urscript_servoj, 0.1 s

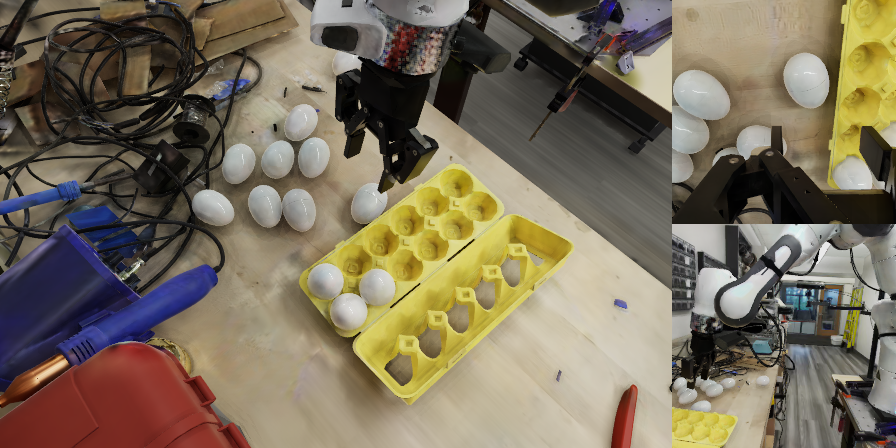R joints 14 26 -5 -113 1 151 14, 659 103 116, 19 1 -98, 9 100 3, 60. Camera 909 320 603, -31 -34 -89, -74 67 0
servoj([0.2392, 0.4585, -0.0837, -1.9644, 0.0189, 2.6350, 0.2420])
rq_move(80)

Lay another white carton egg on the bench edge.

servoj([0.3291, 0.4992, -0.1336, -1.9742, -0.0515, 2.7876, 0.3465])
